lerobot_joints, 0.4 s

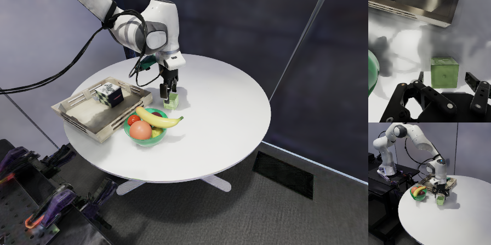R joints 2 50 -10 -90 12 139 62, 692 -84 47, 1 0 -100, 97 26 0, 88. Camera 241 -429 458, 60 36 -71, 53 -85 1
{"j1.pos": 2.4, "j2.pos": 50.0, "j3.pos": -10.5, "j4.pos": -89.7, "j5.pos": 11.7, "j6.pos": 139.4, "j7.pos": 62.4, "grip.pos": 100}

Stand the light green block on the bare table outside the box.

{"j1.pos": 3.9, "j2.pos": 39.7, "j3.pos": -12.4, "j4.pos": -92.9, "j5.pos": 9.9, "j6.pos": 132.2, "j7.pos": 63.3, "grip.pos": 100}
